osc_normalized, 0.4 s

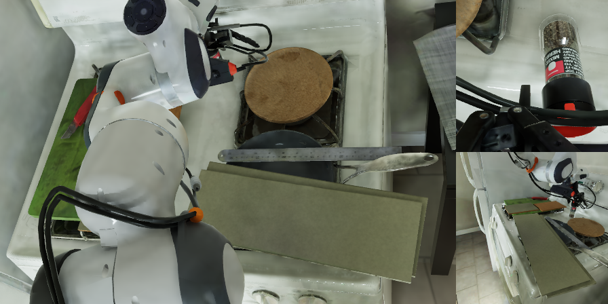R 843 14 101, 51 -1 -86, 2 100 0, 67. Camera 109 -230 901, 50 22 -84, -5 -96 -28

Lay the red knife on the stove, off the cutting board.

[-0.172, 0.149, 0.266, 0.010, 0.023, -0.061, -0.51]
